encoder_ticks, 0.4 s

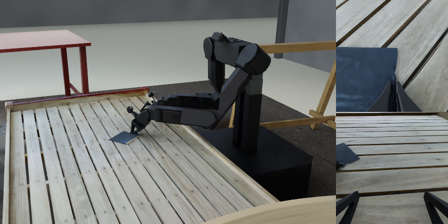R joints 5 5 -2 -104 -4 -1 33, 435 -247 51, 92 -5 -40, -5 -100 1, 99. L joints 39 2 -42 59 24 -12 -51, 545 -95 15, 42 -47 -77, -75 -66 0, 9. Camera 1004 1679 794, -33 -88 -34, -94 35 0
2106,2100,2023,863,2004,2034,2419,99,2488,2074,1567,2714,2316,1916,1467,9

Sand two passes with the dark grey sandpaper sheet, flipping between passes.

2106,2100,2023,863,2004,2034,2419,99,2494,2080,1560,2712,2317,1916,1467,0
